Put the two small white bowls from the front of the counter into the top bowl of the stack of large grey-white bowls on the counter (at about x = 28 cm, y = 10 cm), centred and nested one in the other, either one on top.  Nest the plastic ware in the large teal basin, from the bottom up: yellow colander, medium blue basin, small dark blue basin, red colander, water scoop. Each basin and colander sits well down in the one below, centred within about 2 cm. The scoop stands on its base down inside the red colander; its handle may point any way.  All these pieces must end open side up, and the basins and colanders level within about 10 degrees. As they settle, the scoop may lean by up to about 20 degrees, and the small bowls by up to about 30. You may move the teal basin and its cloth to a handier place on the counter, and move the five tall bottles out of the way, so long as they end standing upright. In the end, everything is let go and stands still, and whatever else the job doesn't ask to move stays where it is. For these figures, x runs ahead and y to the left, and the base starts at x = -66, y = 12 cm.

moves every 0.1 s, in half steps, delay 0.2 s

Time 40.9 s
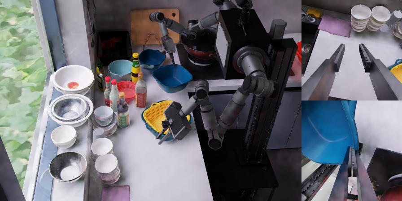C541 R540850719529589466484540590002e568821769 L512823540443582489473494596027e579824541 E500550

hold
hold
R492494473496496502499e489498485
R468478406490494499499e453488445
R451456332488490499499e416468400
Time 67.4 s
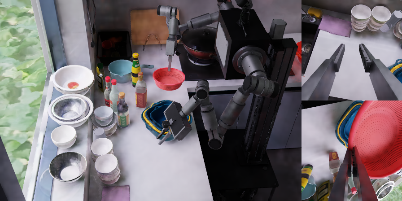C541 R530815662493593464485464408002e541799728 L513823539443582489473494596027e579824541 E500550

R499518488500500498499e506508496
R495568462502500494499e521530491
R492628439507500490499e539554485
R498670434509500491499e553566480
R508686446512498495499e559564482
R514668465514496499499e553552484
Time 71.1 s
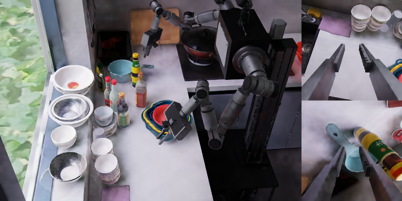C541 R496844749472596496444480419027e562811779 L513823540443582489473494596027e579824541 E500550

R502490530e509494515
R500498506
hold
hold
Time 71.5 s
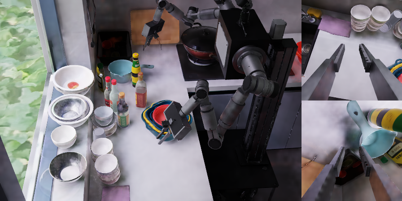C541 R497840760470595501441482421027e566809786 L512823540443582489473494596027e579824541 E500550

hold
R490504497498502502500e500504496
R460520493494506506500e497512482
R428544493492510507500e494522466
R412568494492512507500e491528451
R412588496494512506500e494530443
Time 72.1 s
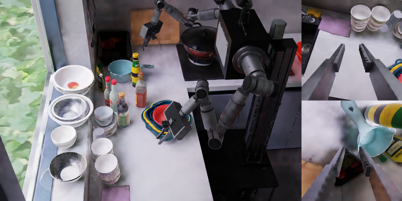C541 R486847759466594498438476425027e565812781 L512823540443582489473494596027e579824541 E500550

R428604499496510504500e498530442
R450606501500506502500e501528446
R470592500504504498500e501522456
R486558497e500512472
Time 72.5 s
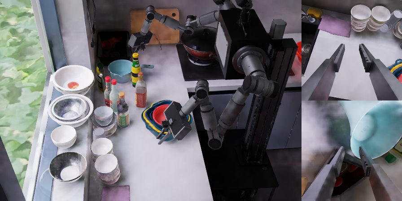C541 R472866759463593498435473429027e564817772 L512823540443582489473494596027e579824541 E500550

R496522498e503506490
hold
hold
hold
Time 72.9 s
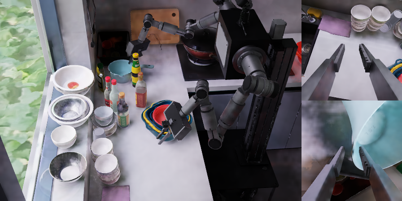C541 R470874759464593500434474430027e564819767 L512823540443582489473494596027e579824541 E500550

hold
R500498500500500500473
R500498500500500500473
R500500500500500500484
hold
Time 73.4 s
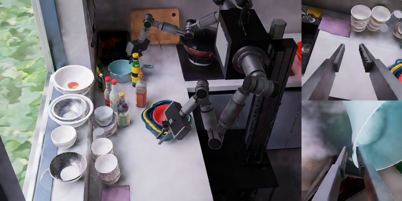C541 R470874759464593500434474430003e564819767 L512823540443582489473494596027e579824541 E500550

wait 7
R498490500e496496500
R492460499e484488499
R486424499500496500499e466474496
R482392499500494500499e454462495
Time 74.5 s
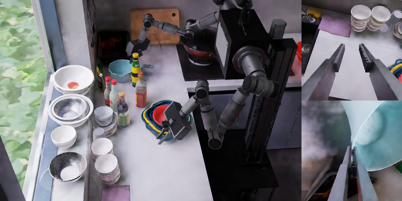C541 R470869759465594500434476429003e561816767 L512823540443582489473494596027e579824541 E500550

R488370499498496498499e444452494
R496358498498496500499e442444494
R506352496498494500499e446440494
R516356497498494500499e448436495
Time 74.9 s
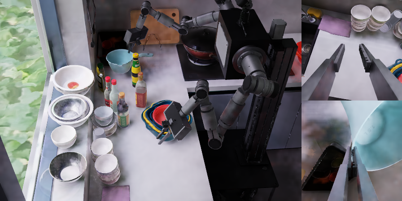C541 R468845759466594498436475428003e552808766 L512823540443582489473494596027e579824541 E500550

R522370495496496500499e454438495
R526392496496496500499e464444496
R522418497e474456496
R514452499498498500499e484472499
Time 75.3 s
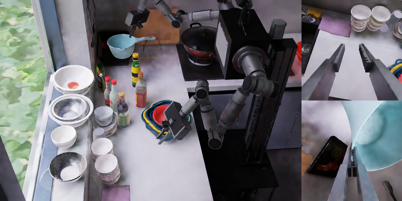C541 R473817758467594494439474426003e543797765 L512823540443582489473494596027e579824541 E500550

R506482498e494488500
R502496498
hold
hold
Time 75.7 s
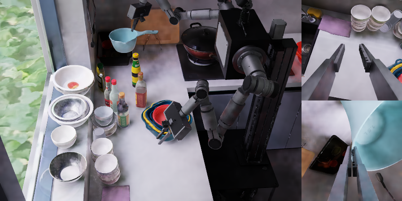C541 R475811758467594493440473425003e540793764 L512823540443582489473494596027e579824541 E500550

hold
R498496468500494502499e497500488
R500490384501480508499e491506457
R520484279501462512499e485512419
R565482204499444514499e487514389
R625488177497432514499e496516373
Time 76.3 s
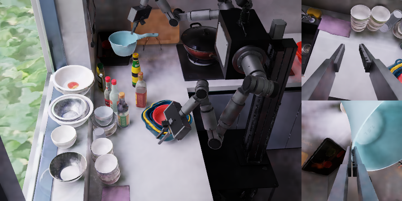C541 R479808724463592486457470415003e539794753 L512823540443582489473494596027e579824541 E500550

R588496317499460508499e503510426
R615502339500460506499e507506428
R684510298499442508499e515506403
R689514332502442506499e518504409
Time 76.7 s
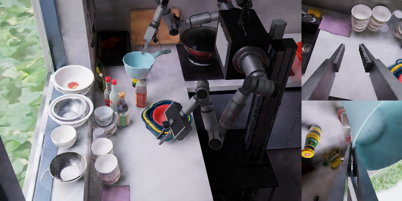C541 R499807681463589473488467406003e538796735 L512823540443582489473494596027e579824541 E500550

R622512412504466502499e514500443
R546504469502486502499e506500476
R508500495
hold
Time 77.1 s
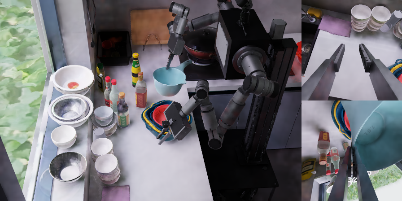C541 R527810658470589465517469407003e541797722 L512823540443582489473494596027e579824541 E500550

hold
hold
R498520494500506498499e508512499
R496574476500518494499e528542498
R499636462505530490499e552574498
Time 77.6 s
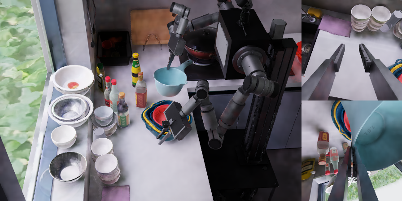C541 R526814656469589466513468406003e545802722 L512823540443582489473494596027e579824541 E500550

R511672459507534492499e574588499
R525676464506528498499e584588502
R534650474506518502499e578570503
R529594486504510502499e552542501
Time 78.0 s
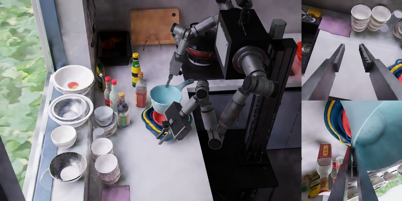C541 R528845649466591476492472404003e554813722 L512823540443582489473494596027e579824541 E500550

R514534495e520514499
R504504498
hold
hold
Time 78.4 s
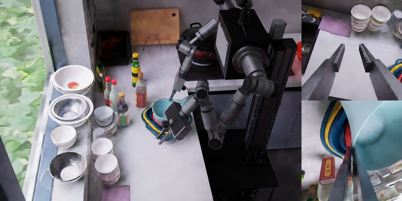C541 R532857647465591479488474404003e562821722 L512823540443582489473494596027e579824541 E500550

hold
R500488502500500500526
R502476506500500500526
R501474508500500500517
R500474506
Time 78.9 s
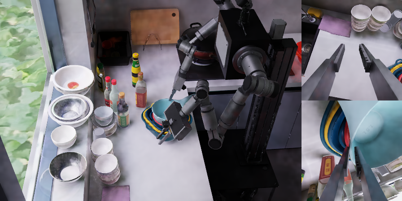C541 R531854648464591479487473404025e561820722 L512823540443582489473494596027e579824541 E500550

R500472506
R502472506
R502474506
R500486504
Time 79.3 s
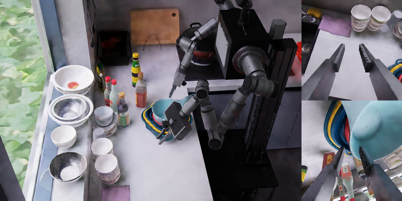C541 R531849649464591479487473405027e560818721 L512823540443582489473494596027e579824541 E500550

hold
hold
hold
hold
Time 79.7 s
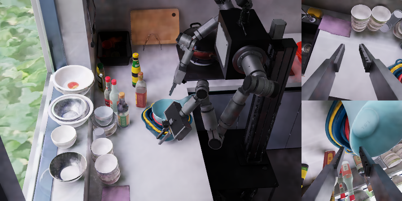C541 R531847650464591479487473405027e559818723 L512823540443582489473494596027e579824541 E500550

R499498512498500496500e499504514
R491496543489502489500e500516552
R480490583479506487500e508526595
R475484607477506488500e514528615
R479480603480506493500e519520606
R487484571490504497500e515510569
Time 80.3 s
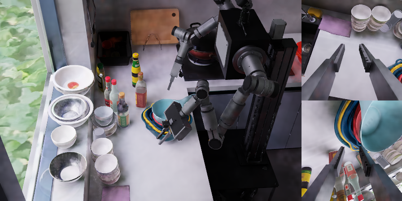C541 R528844664471590468483462409027e560821734 L513823539443582489473494596027e579824541 E500550

R494496532e506502528
R500500506
hold
hold
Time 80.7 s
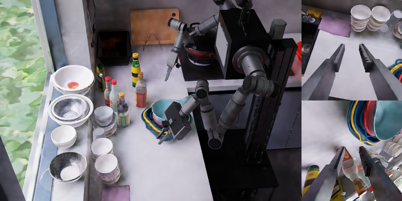C541 R526842674471589464480458412027e562823746 L512823540443582489473494596027e579824541 E500550

hold
hold
hold
hold
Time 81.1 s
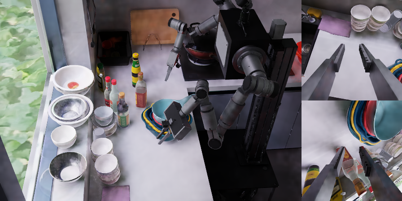C541 R526842674471589464480458412027e562823746 L512823540443582489473494596027e579824541 E500550

hold
hold
hold
hold
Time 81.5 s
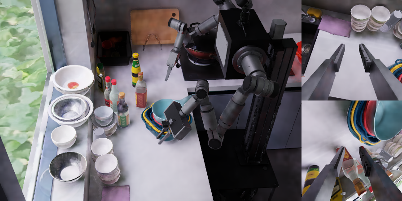C541 R526842674471589464480458412027e562823746 L512823540443582489473494596027e579824541 E500550

hold
hold
hold
hold
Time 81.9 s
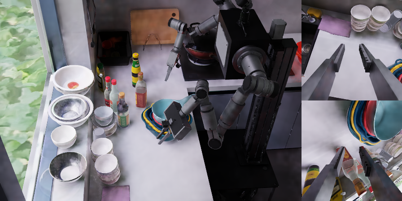C541 R526842674471589464480458412027e562823746 L512823540443582489473494596027e579824541 E500550

done
